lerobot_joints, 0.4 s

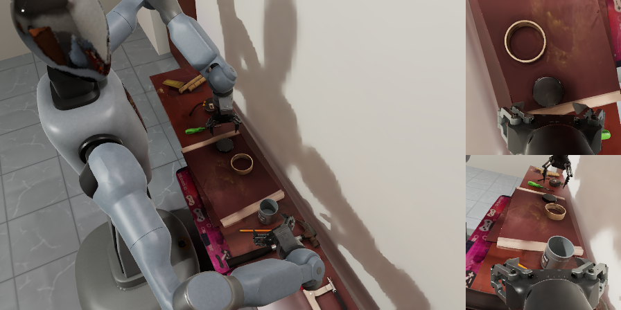R joints -7 16 -53 79 38 33 -58, 400 -288 97, 7 79 -61, 98 7 21, 103. L joints -45 -57 103 -101 -41 37 41, 423 143 76, 0 0 -100, -97 23 0, 92. Camera 82 -748 1201, 23 55 -80, 92 -40 0
{"right_j1.pos": -7.2, "right_j2.pos": 16.3, "right_j3.pos": -53.2, "right_j4.pos": 78.8, "right_j5.pos": 38.0, "right_j6.pos": 32.7, "right_j7.pos": -57.7, "right_grip.pos": 99, "left_j1.pos": -44.8, "left_j2.pos": -57.2, "left_j3.pos": 103.5, "left_j4.pos": -100.7, "left_j5.pos": -40.6, "left_j6.pos": 37.3, "left_j7.pos": 41.2, "left_grip.pos": 89}

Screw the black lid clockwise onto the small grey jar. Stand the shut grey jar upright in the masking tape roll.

{"right_j1.pos": -18.9, "right_j2.pos": 18.4, "right_j3.pos": -48.4, "right_j4.pos": 71.7, "right_j5.pos": 51.5, "right_j6.pos": 35.5, "right_j7.pos": -57.1, "right_grip.pos": 100, "left_j1.pos": -47.8, "left_j2.pos": -59.8, "left_j3.pos": 107.7, "left_j4.pos": -100.7, "left_j5.pos": -45.3, "left_j6.pos": 34.9, "left_j7.pos": 38.0, "left_grip.pos": 88}
